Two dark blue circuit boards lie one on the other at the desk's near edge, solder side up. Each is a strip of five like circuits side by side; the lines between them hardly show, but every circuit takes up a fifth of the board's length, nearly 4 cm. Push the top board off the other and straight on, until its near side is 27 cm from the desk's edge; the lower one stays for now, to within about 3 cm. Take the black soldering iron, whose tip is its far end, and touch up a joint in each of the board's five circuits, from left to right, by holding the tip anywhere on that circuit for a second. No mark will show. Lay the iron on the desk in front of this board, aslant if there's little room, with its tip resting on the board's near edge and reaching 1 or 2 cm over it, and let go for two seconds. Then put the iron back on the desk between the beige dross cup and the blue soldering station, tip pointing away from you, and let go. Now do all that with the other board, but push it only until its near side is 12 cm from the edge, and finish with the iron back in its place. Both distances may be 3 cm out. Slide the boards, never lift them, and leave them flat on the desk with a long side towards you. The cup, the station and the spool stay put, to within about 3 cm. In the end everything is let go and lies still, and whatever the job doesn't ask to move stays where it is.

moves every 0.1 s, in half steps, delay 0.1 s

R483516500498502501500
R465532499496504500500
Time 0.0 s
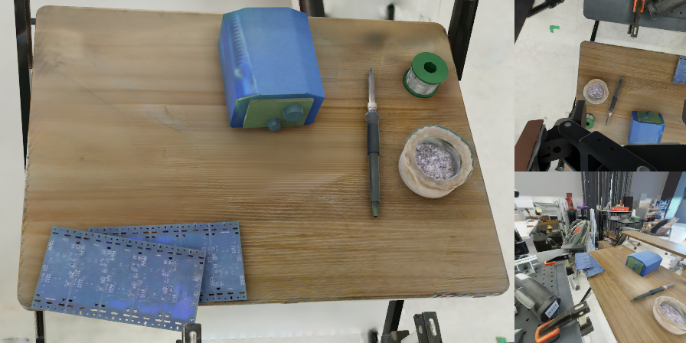C561 R581597312509599509403511478090e555524188

R431562499492508501500
R402586502489510500500
R382604506487512501500
R374612507486514501500
R374614507486514503500
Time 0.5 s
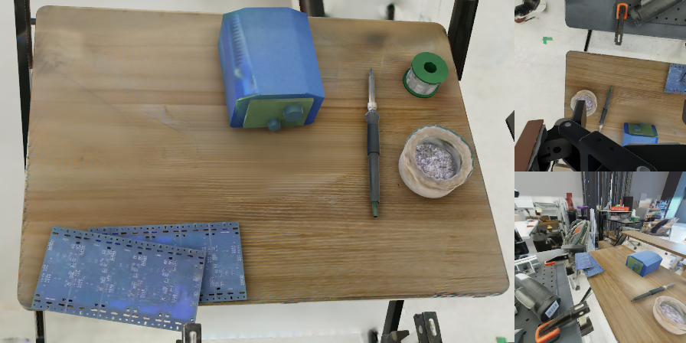C561 R568609311511599502402511481090e554523191

R376614506484514504500
R377612505484514504500
R377612505484516504500
R376612506484516502500
R374612507484516502500
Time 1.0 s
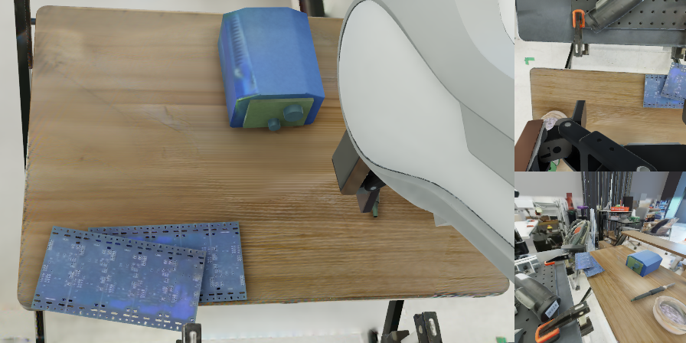C561 R546630310510599491401509487090e552520204

R374612507484516502500
R372612508484516504500
R371610512484516504500
R370608515484516504500
R368610515484516502500
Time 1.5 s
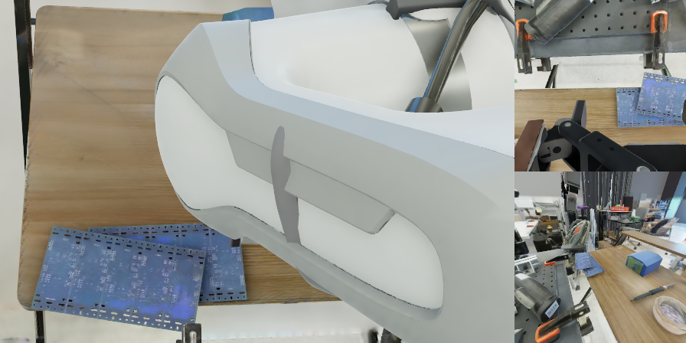C561 R524651309509598481400508494090e547520225

R366610514482516503500
R366612514482516503500
R366614514482516503500
R370616513482516503500
R373618509483516505500
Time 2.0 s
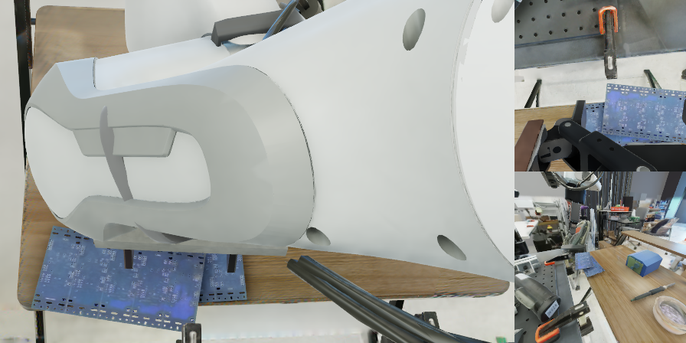C561 R502671308507595471400508500090e539527248

R391624502486516503500
R408626496488514503500
R434626485490512502500
R453622478493510503500
R473614474497508503500
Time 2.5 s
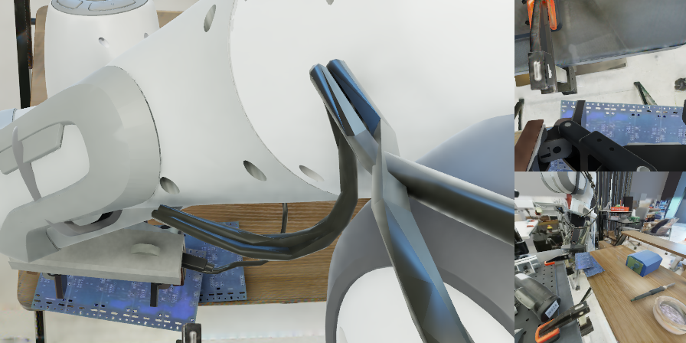C561 R487694306505593463400508505090e531541267

R487608473499506503500
R495588481498506501500
R499574487
R502560499
R501552508
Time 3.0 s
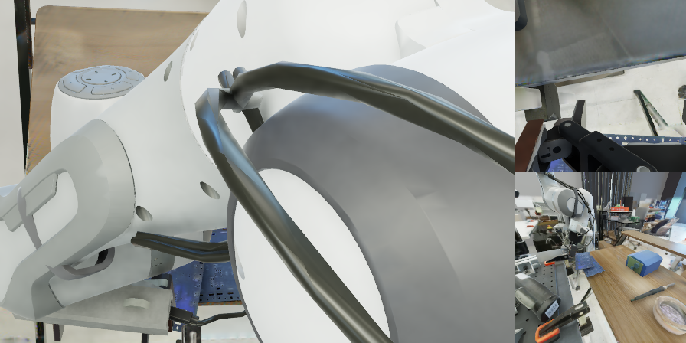C561 R486712300503592461400507507090e527552276

R498542512
R496534512
R495524510
R494514511
R494508511
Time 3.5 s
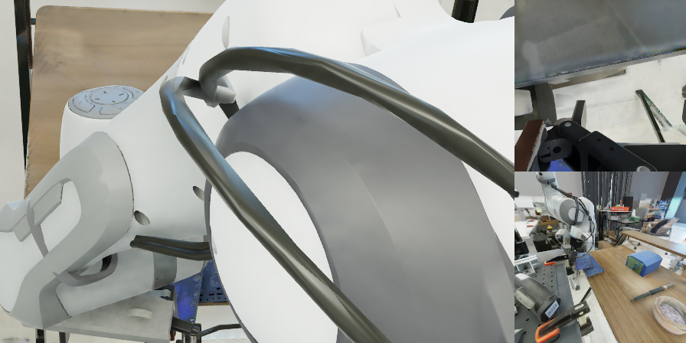C561 R487719300503592460401507509090e526557279

R495504510
R495504510
R497504508
R496504506
R497504503
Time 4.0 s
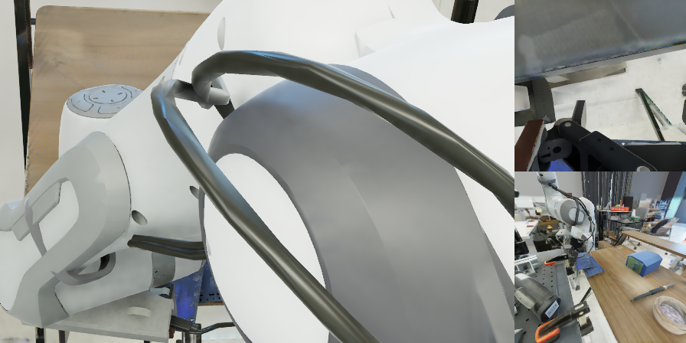C561 R487719301503592461401507509090e525557279

R497504503
R498502501
hold
hold
hold
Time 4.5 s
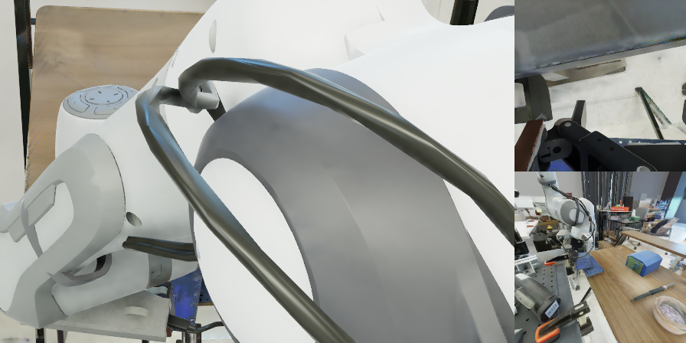C561 R487720301503592461401507508090e524558279

hold
R500500506503500501500
R501500513506500500500
R504500520509498501500
R504500522510498498500
R505500524512496497500
R507498528512496497500
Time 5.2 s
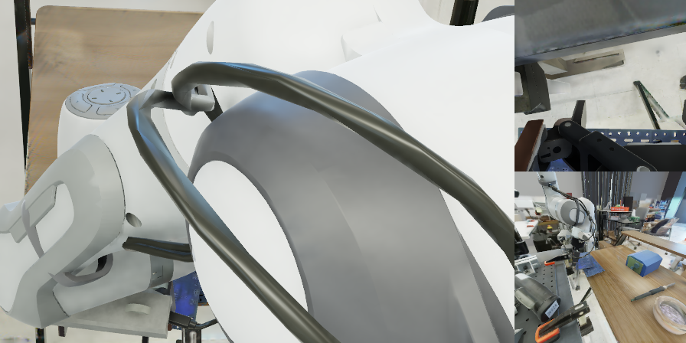C561 R486720304503594465401506508090e524558279

R508498531514496497500
R511498532514496497500
R512498530515494494500
R511500528516494492500
R510500524515496490500
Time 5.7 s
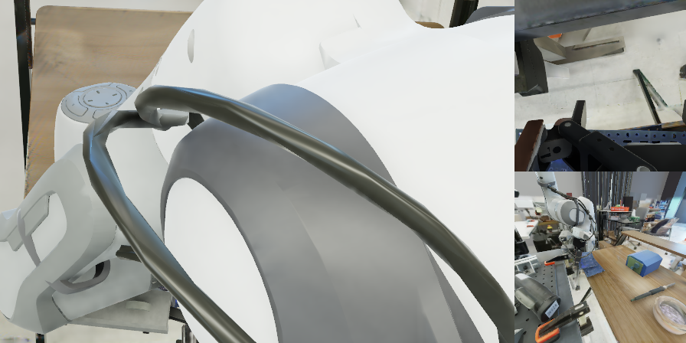C561 R487721308504596471400506506090e522558278

R508502520515498488500
R508502516513498489500
R507504517513500489500
R507504517512504491500
R506506515510504492500
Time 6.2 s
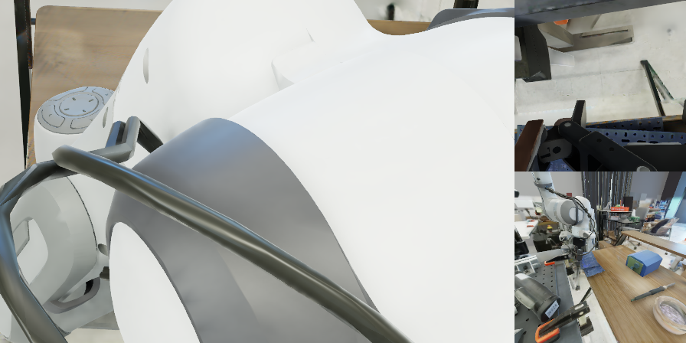C561 R487721310510597476401510502090e518557276

R506506515509506494500
R506506515507506497500
R506508515507506497500
R506508515507506497500
R506508515507506497500
R506508515507506497500
R505508519507504495500
R505506524505500496500
R506504532504496494500
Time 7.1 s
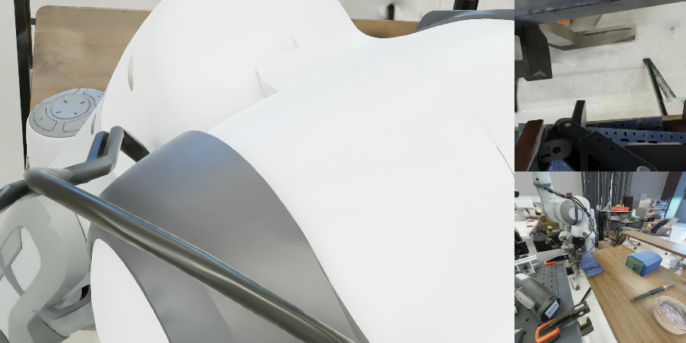C561 R487721310511597477401512502090e517557275

R505506541503492492500
R505508550503486492500
R504508554503480492500
R506514549501476491500
R507512538501474491500
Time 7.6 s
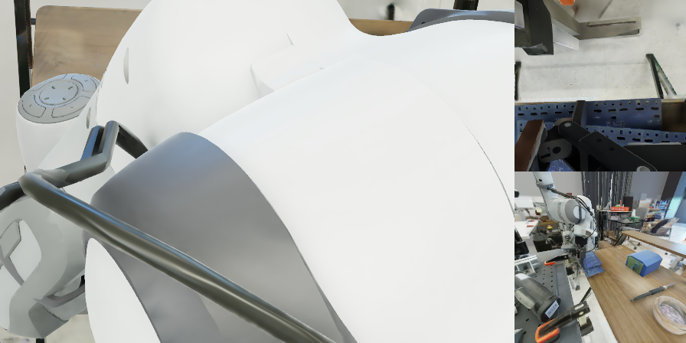C561 R487720315514597479401513495090e516558276

R505516535502474493500
R505520535502474493500
R504522533500474494500
R505526535500474496500
R506524536500472496500e493532516
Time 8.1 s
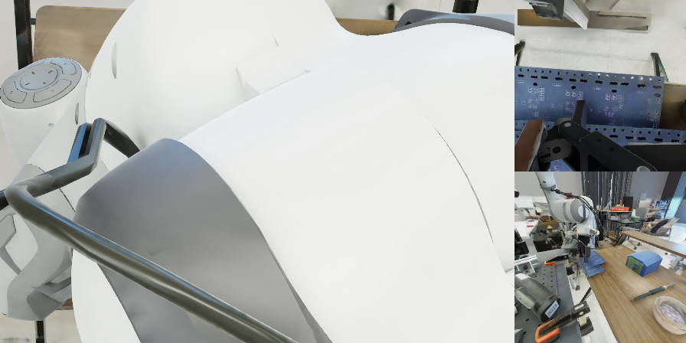C561 R487720320518597482403515481090e515560276

R504524543500468496500
R504528542502472493500
R505530539502474495500
R505534539502474495500
R505530539500470496500e492538518
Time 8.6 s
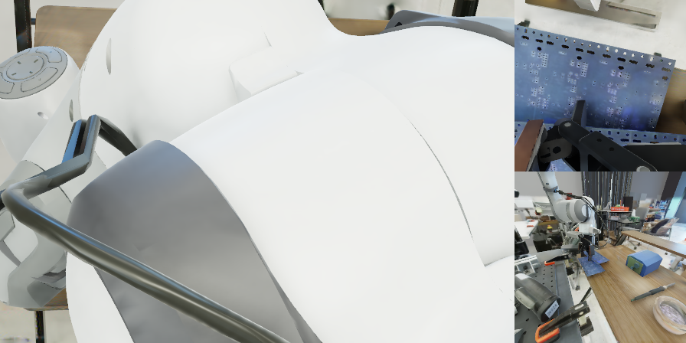C561 R486720325521597485407515466090e514562277

R503530546502468495500
R504534543502472495500
R503530540502476495500
R505526539500476496500e498534518
R503528546500476496500e497540520
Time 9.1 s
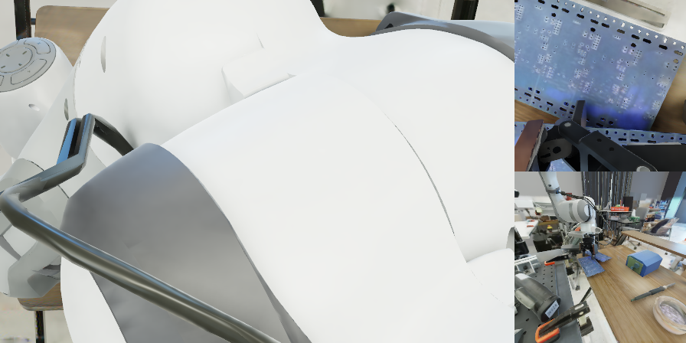C561 R485720330523597489413515453090e514564278

R503532552502482495500
R505534550502492495500
R508538546e500550526
R508542548500502496500e503554529
R511546545500508496500e505556530
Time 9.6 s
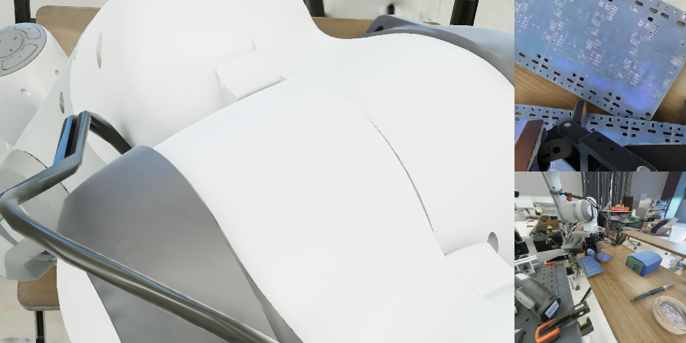C561 R484720335524597491418515445090e513566279

R513546544499520498500
R515550537499532503500
R513546527498542505500
R515552526497556508500e526554539
R515554533497560508500e531560541
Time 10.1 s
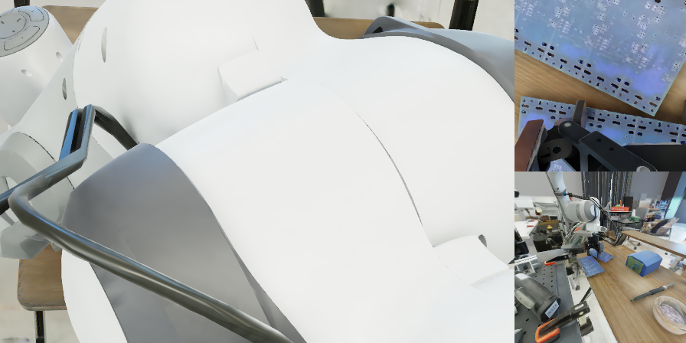C561 R484720339523597489414514451090e514568280

R512558530497554508500
R509552522498554505500e524552534
R506550526497558503500e524556534
R510550524498552501500e521554532
R508550527498566501500e524554534
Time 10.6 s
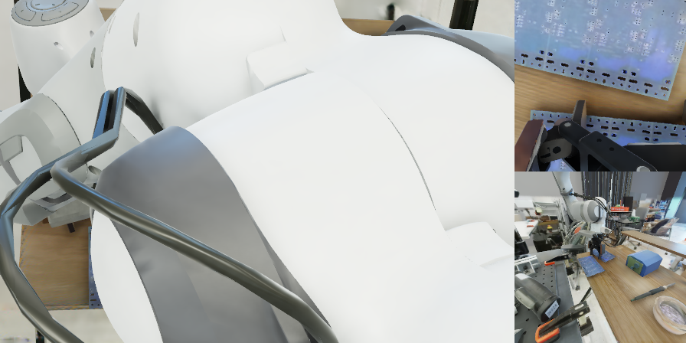C561 R485721342517597483406511468090e516570282

R511552532498568501500
R510556530498564501500e522560534
R512556536500568500500e522562534
R511556539500576500500e523564536
R511558532500562500500e520562533
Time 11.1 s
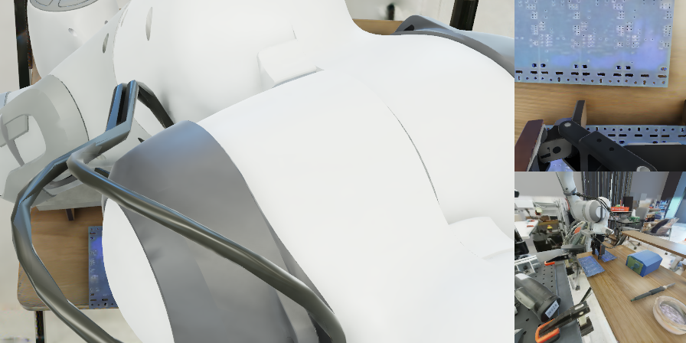C561 R485721343513597480401510487090e517571283

R511560532500556500500e519560531
R511554523500540500500e515558528
R510552524499536498500e515556528
R500500500500500500500
R500500500500500500500
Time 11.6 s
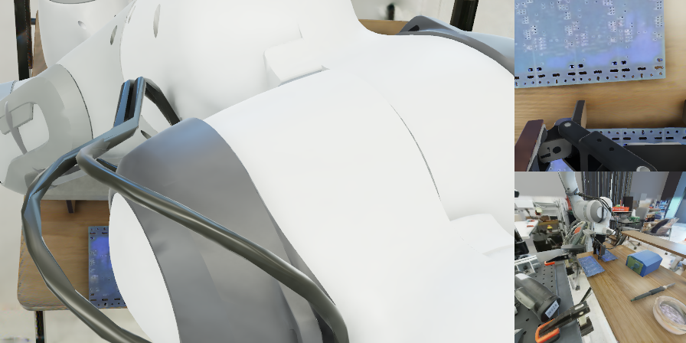C561 R484721345510597479401509495090e517571284

R505500502
R505500502
hold
hold
hold
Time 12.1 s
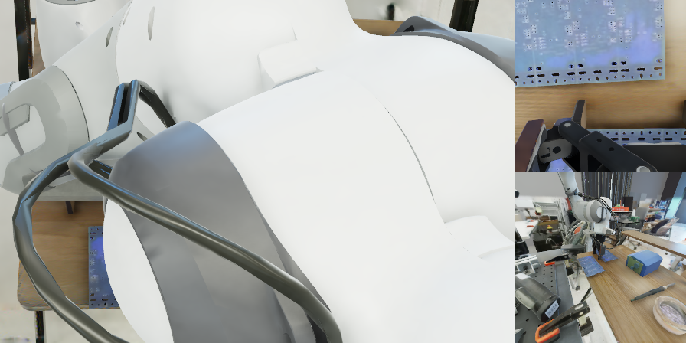C561 R485721345510597480401510495090e517572284

hold
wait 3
R500508500500500504500
R498518501500500511500
R500526500498498516500
R500534500497498519500
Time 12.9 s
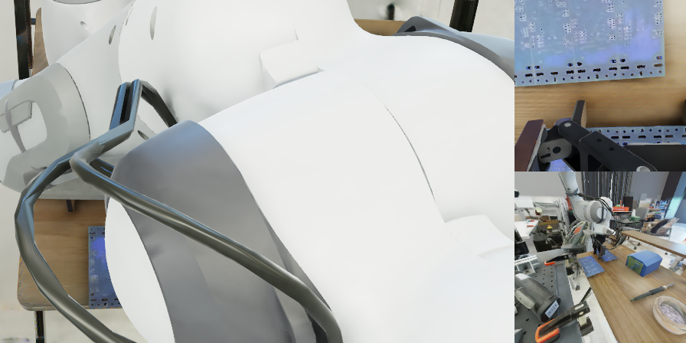C561 R484721345508598480400508496090e518572284

R501536502498500516500
R502536506500500511500
R504530516
R504526526
R504524537
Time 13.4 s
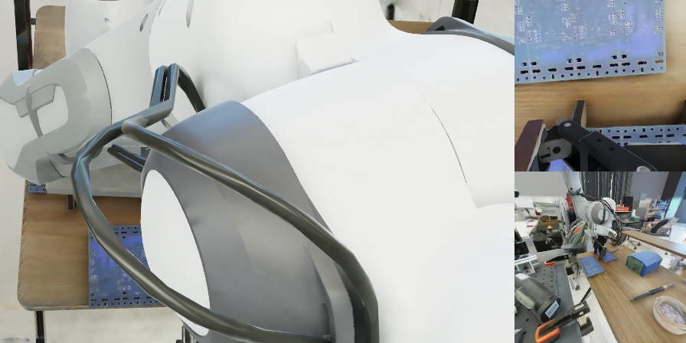C561 R484722346502598478400501496090e521572286

R505526545503496503500
R506520549501496504500
R506524549501494504500
R506528549501494502500
R506522547
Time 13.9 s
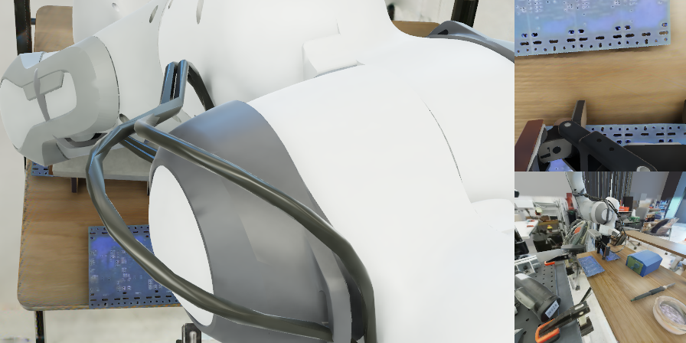C561 R484721352501598480400500496090e522575287

R505524556501494502500e507554519
R506528564501492502500
R506530560501494502500
R509526555500494500500e507558519
R508528559500492500500
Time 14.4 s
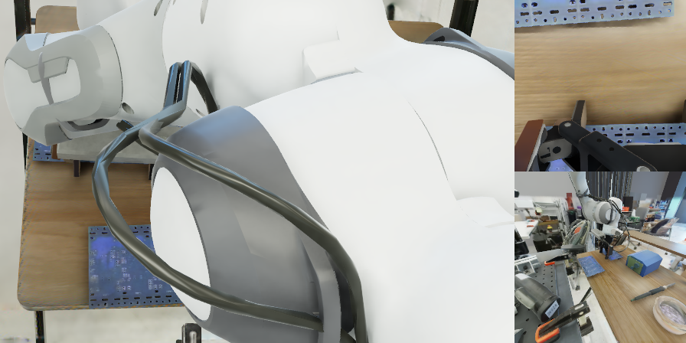C561 R484721358500598481400499495090e522578288

R508532559500494500500
R509536556502494499500
R511538554502492499500
R512540553502492499500
R514538552504492499500
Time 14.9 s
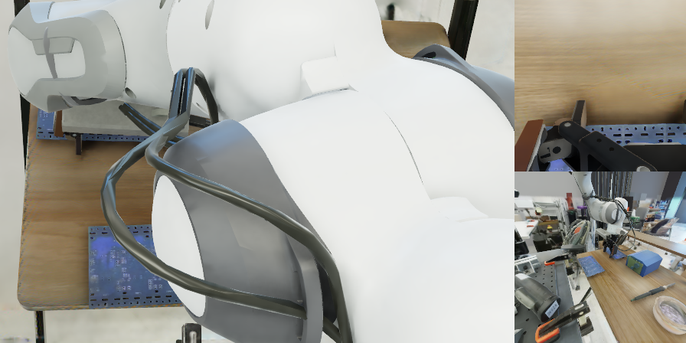C561 R484721366500598480400499493090e522585290

R516538552504492499500
R517542547504494499500
R516546541504494499500
R518540536503494497500e508564510
R518540540503494497500
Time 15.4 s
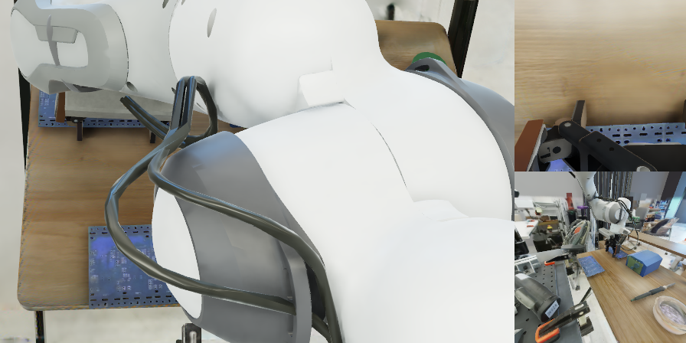C561 R484721371500598481400498492090e522589291

R517538538503494497500
R518534536503494497500e507560508
R520534539504494499500
R519534531504494499500
R518528523503494497500
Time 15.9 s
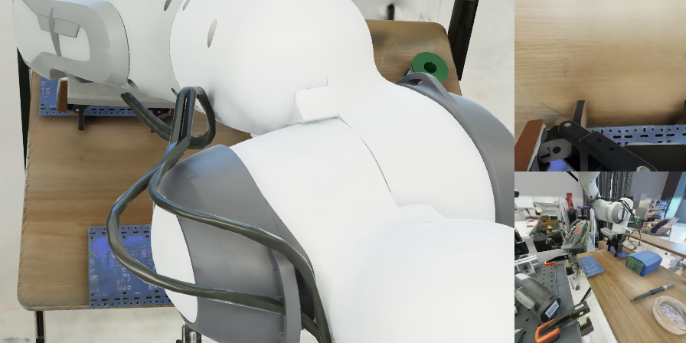C561 R484721375500598481400498491090e523594292

R519528516501496497500
R518528512
R500500500500500500500
hold
hold
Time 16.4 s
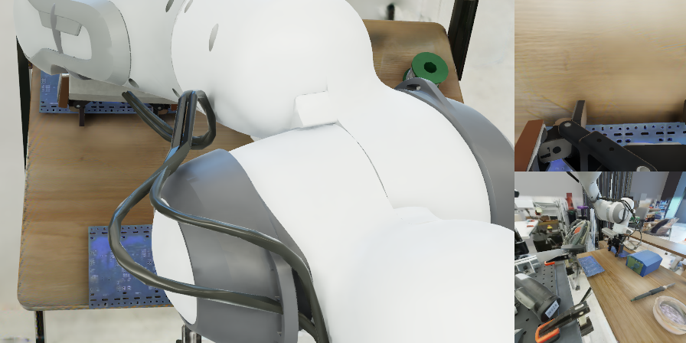C561 R484721376500598481400498491090e523595292

hold
hold
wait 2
R504500500
R504502500
R504502500
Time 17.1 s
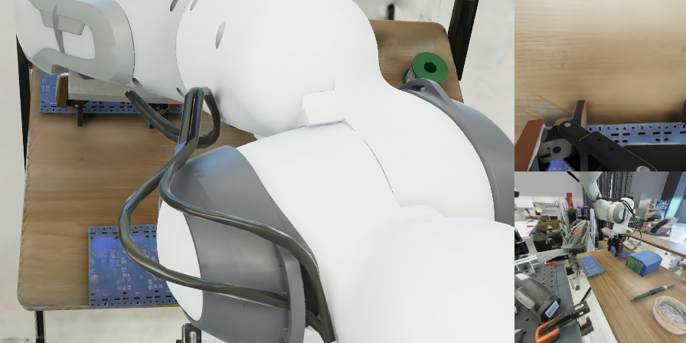C561 R483721376499598481400497491090e523595292

R504502500
R504500500
R504500500
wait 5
R507472491
R512442480
R522396470
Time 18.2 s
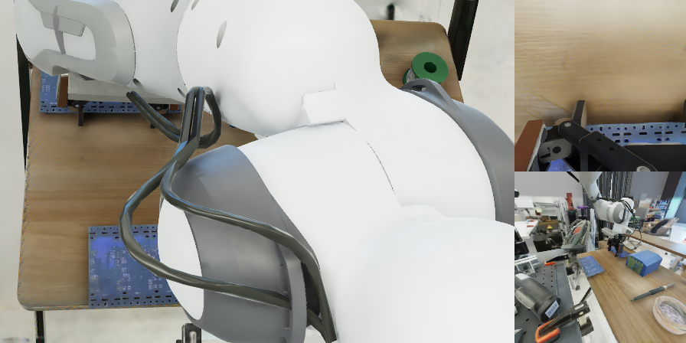C561 R484721376499598482400498491090e524593292

R530354460
R557336458499500498500
R581336455500502496500
R620378461504502494500
R646420468508504493500
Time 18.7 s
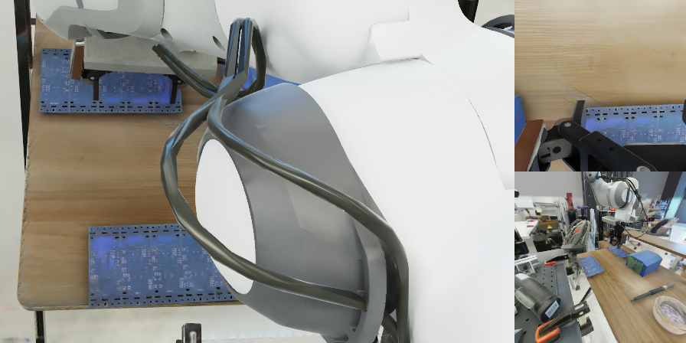C561 R491700375500599484400499493090e528575289

R661456477510504492500
R663476483510502492500
R659480489512502491500
R655476495512502491500
R654472497512502491500
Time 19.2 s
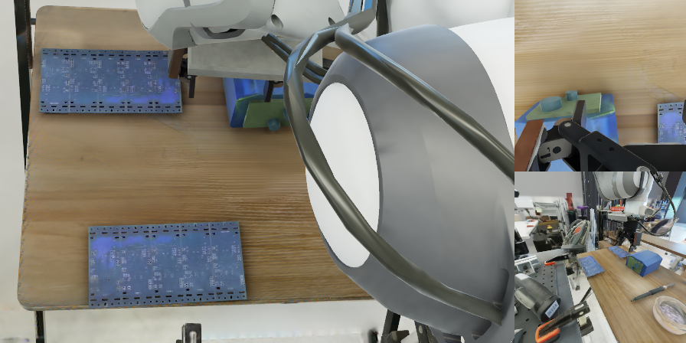C561 R521695375505599490400505498090e537561285

R652468498512502493500
R653466500512502493500
R653466500514502492500
R649470501513504490500
R645476503512504491500
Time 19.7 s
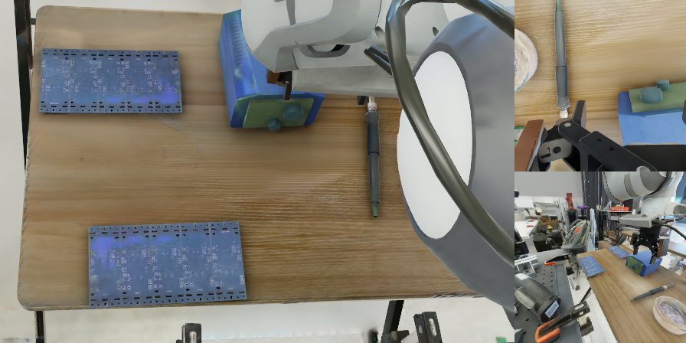C561 R551694377511599499401511503090e546556283

R616502506509502494500
R592528511507500495500
R558552516505498496500
R533570524
R516556524
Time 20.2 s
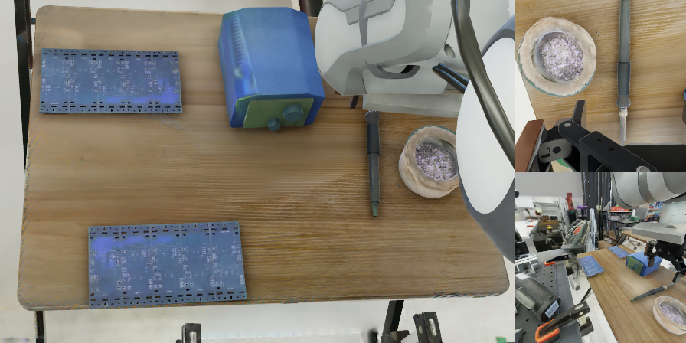C561 R571697377514599503401514507090e552558284

R508532527
R508508527
R508492525
R507486523
R507488517
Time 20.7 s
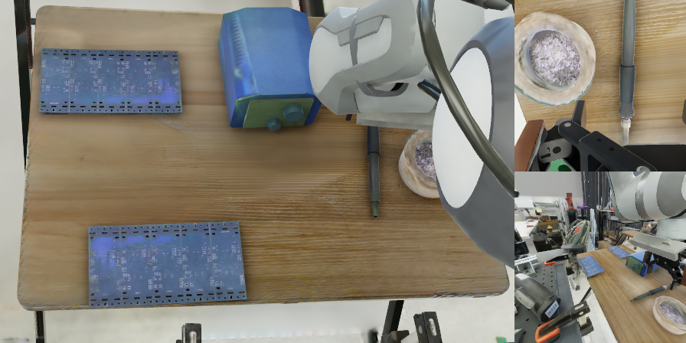C561 R572704379514599504401514506090e552563287

R505496507
hold
R499504496
R497506497
R497504499
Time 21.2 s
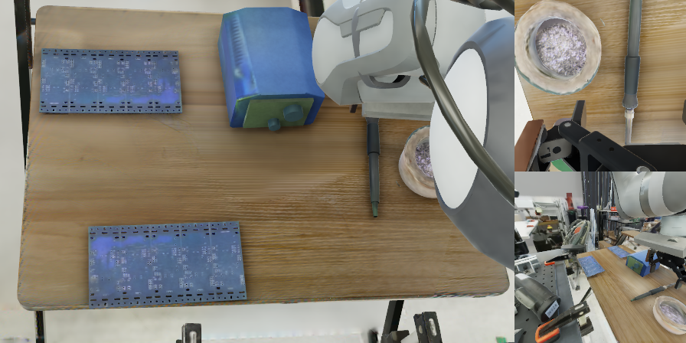C561 R573703381516599504401515504090e552563287

hold
hold
hold
hold
hold
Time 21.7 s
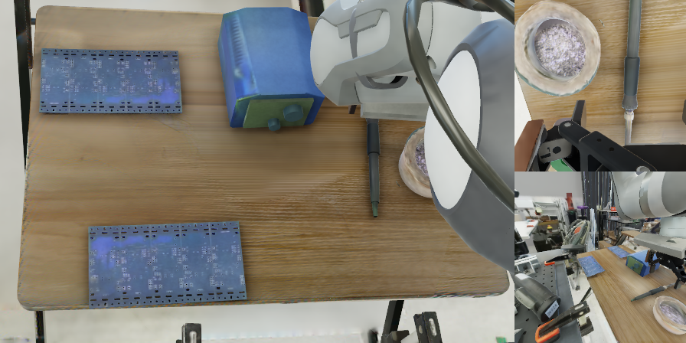C561 R573703381516599504401515505090e551563288

hold
hold
R499512503501500502460
R498526507500500500460
R498538512500500500460
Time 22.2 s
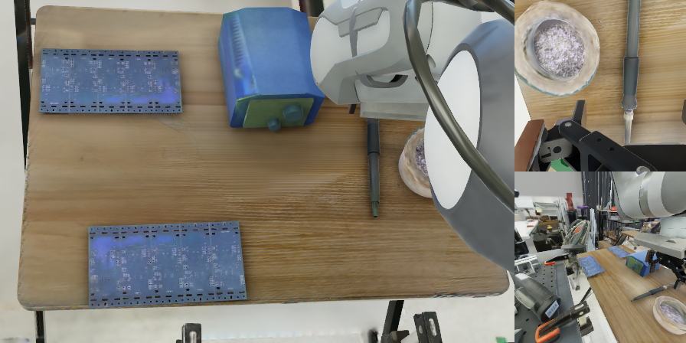C561 R573703381515599504401515505082e551564288

R498546516500500500460
R498550516501500502476
R498550516501500502484
R499546513
R501540513
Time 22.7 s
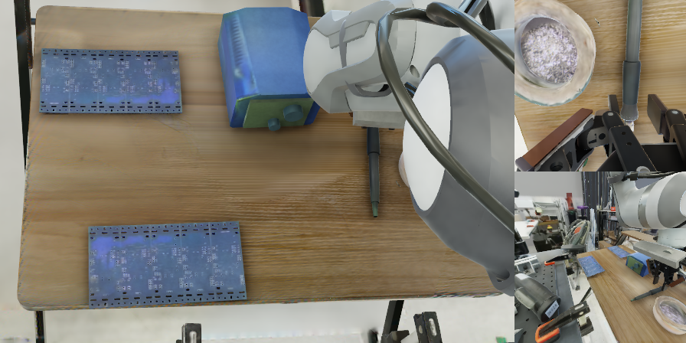C561 R573711381515599503401515505034e551570291

R503532512
R502524510
R502520510
R504518509
R502512510
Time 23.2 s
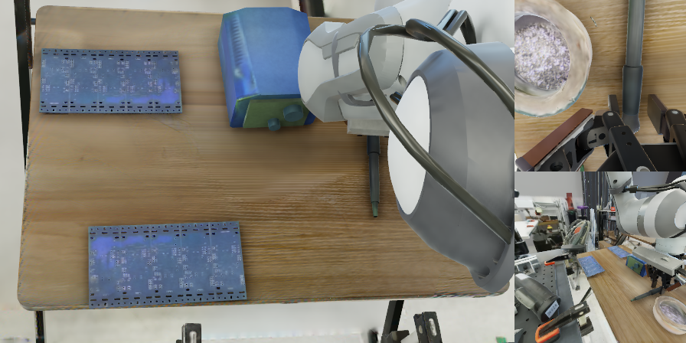C561 R573716382516599502401516504034e551574292

R502508510
R502506510
R501504508
R501504508
R500504506
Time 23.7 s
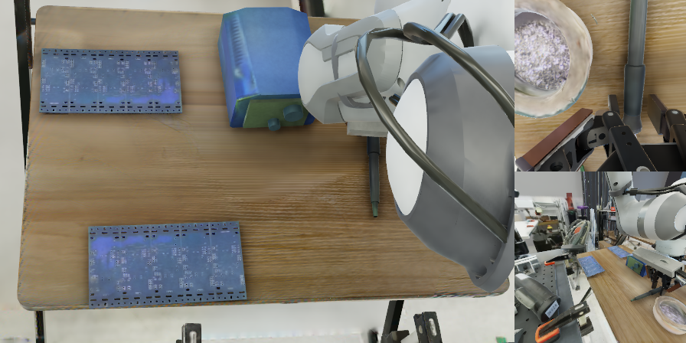C561 R573717382516599503401516505034e551575293

R497504503
R496502501
hold
hold
hold
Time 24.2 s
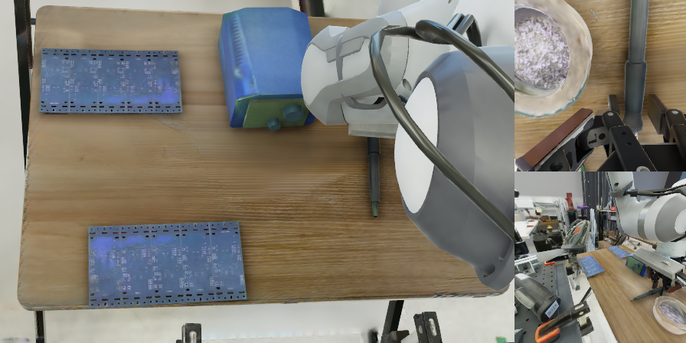C561 R573717383514599504401514505034e552575293

hold
hold
hold
R501502497499500498466
R501504497499500498466
R501472497499500498467
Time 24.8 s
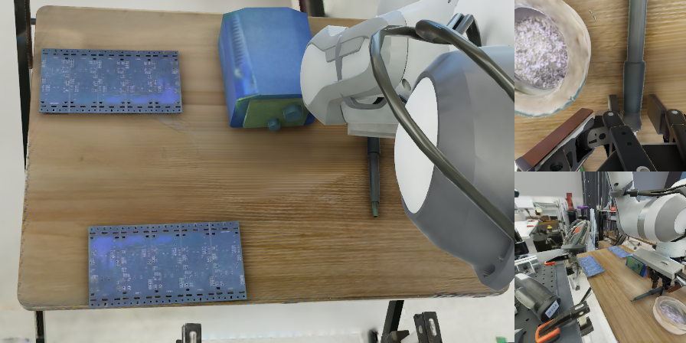C561 R573717383514599504401514505026e552575293

R502440493499500498482
R503394490499500498484
R502352484499500498484
R483328468496498500484
R466322451489496500490
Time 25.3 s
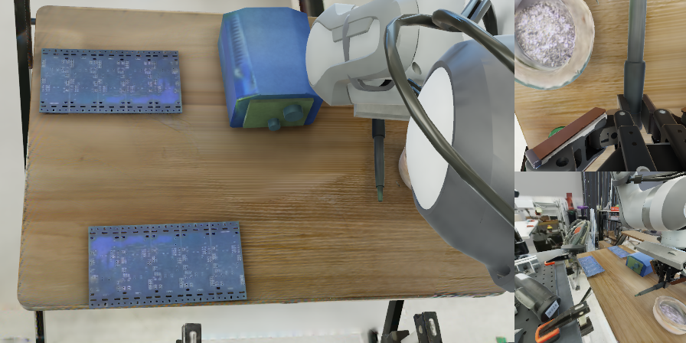C561 R573708386514599506401514505017e552570290

R422360434483492500490
R385404427478486500490
R359448427475484501490
R352476430474482500490
R357486436474484500490
